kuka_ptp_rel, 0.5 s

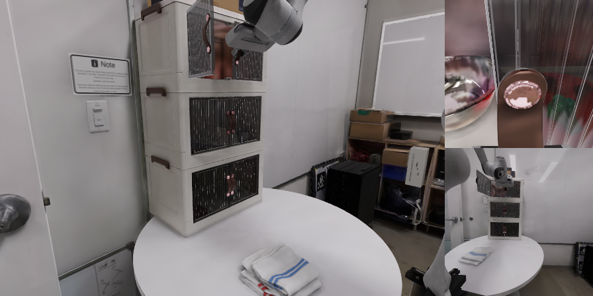R joints 35 3 -40 -111 32 169 12, 693 -83 674, 85 0 -53, 1 -100 0, 27. Camera 42 605 532, 71 -66 -23, -68 -73 -1

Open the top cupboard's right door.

PTP_REL {A1 -0.16, A2 -0.02, A3 0.13, A4 0.00, A5 -0.14, A6 0.10, A7 0.25}
GRIP(16.6)
